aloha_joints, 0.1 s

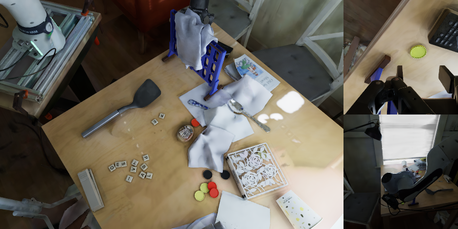R joints 11 42 19 -95 -41 117 139, 598 207 73, 2 -42 -91, 100 5 0, 56. Camera 727 -548 820, -13 43 -89, 96 29 0
[0.188, 0.734, 0.328, -1.660, -0.718, 2.047, 2.432, 0.64]

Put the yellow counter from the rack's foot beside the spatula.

[0.186, 0.751, 0.322, -1.657, -0.726, 2.064, 2.434, 0.63]
